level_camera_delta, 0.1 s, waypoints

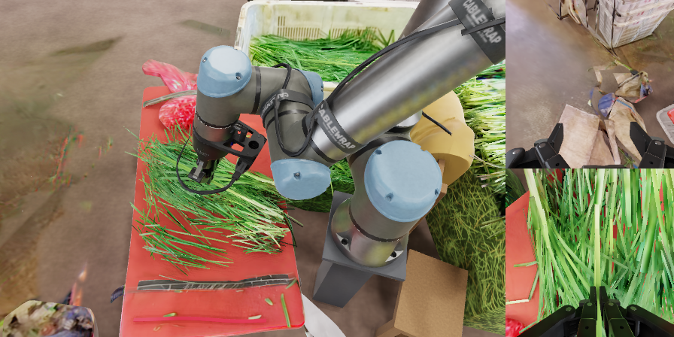R -94 653 418, -17 99 1, -43 -6 -90, 7. L -322 266 -338, -47 87 14, 29 1 96, 87. Camera 1120, 0 83 56, 100 -1 0

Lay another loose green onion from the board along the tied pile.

R500525500500500500501 L500500500500500500501
